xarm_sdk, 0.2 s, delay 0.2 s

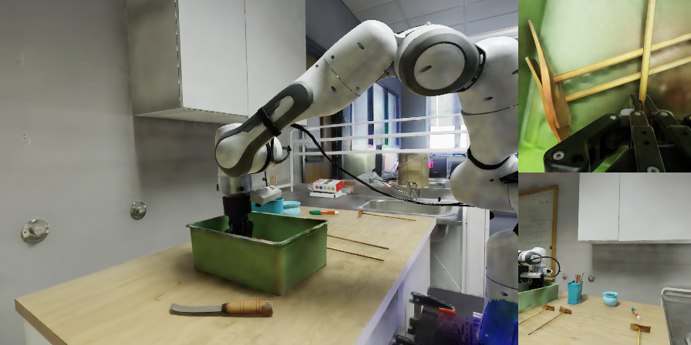R 575 188 21, -6 -1 -100, -23 97 0, 6. Camera 75 786 292, 59 -81 -6, -81 -59 -4
arm.set_servo_cartesian([575.4, 188.3, 21.2, 179.9, -3.6, -166.9])
arm.set_gripper_position(62)

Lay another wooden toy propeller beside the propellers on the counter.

arm.set_servo_cartesian([575.6, 187.9, 70.2, 180.2, -3.6, -167.1])
arm.set_gripper_position(0)
